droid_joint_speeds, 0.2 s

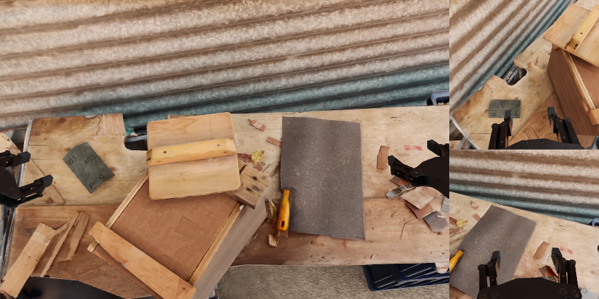R joints -11 62 22 -123 75 59 -9, 468 -330 214, 78 21 -58, 28 -96 3, 72. L joints -28 72 3 -102 -41 56 -60, 466 305 275, 53 -58 -61, -74 -67 0, 51. Camera 189 26 912, 41 -3 -91, -8 -100 0

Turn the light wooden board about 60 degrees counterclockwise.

[0.00, 0.00, 0.00, 0.00, 0.00, 0.00, 0.00, 0.00, -0.83, -0.11, 0.79, 0.06, 0.06, 0.00, -0.23, 0.30]
